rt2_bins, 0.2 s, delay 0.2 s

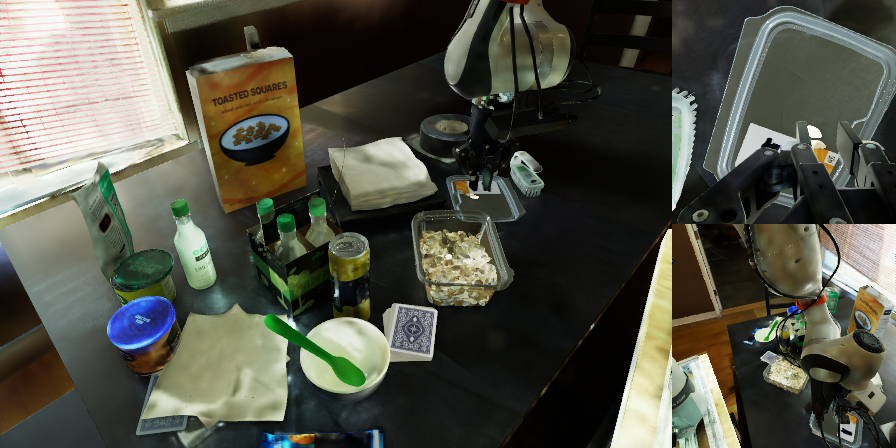R 429 -274 48, -1 2 -100, 61 79 1, 26. Camera 206 496 533, 49 -63 -60, -81 -58 -5

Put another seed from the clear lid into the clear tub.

0 128 128 128 128 128 128 180
